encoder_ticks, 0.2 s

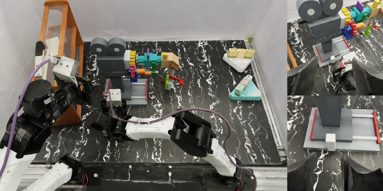R joints 74 127 93 -10 66 42, 282 150 104, 96 3 -28, 3 -100 -2, 43. L joints -26 40 66 -37 -2 -3, 222 197 359, 89 -40 -20, -40 -92 4, 59. Camera -172 -4 921, 52 4 -85, 2 -100 -4
2890,3489,3106,1938,2797,2531,43,1757,2504,2797,1625,2028,2015,59

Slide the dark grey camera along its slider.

2899,3515,3144,1902,2828,2545,44,1752,2531,2824,1659,2019,2008,58
